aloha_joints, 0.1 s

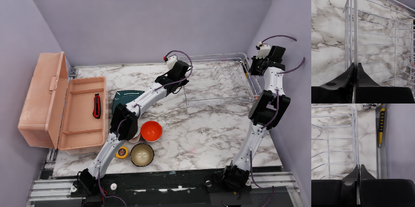R joints -27 135 125 -31 -21 -18, 573 -534 134, 79 1 -61, 2 -100 0, 2. L joints -44 146 141 -28 -19 -50, 514 -141 144, 80 -30 -52, 1 -86 51, 6. Camera -154 17 924, 55 -1 -84, -3 -100 -1
[-0.772, 2.551, 2.458, -0.497, -0.333, -0.873, 0.07, -0.468, 2.361, 2.187, -0.541, -0.367, -0.322, 0.02]

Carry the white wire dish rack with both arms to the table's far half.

[-0.761, 2.593, 2.471, -0.495, -0.311, -0.873, 0.00, -0.467, 2.403, 2.212, -0.575, -0.374, -0.342, 0.00]
